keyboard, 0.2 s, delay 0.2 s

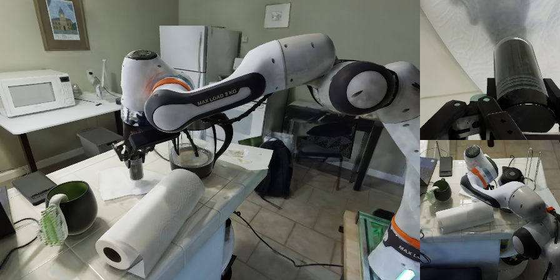R -224 366 624, -22 95 23, -73 0 -69, 43. Camera 447, 2 41 91, 100 -4 0

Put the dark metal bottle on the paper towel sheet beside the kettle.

> f1 x40
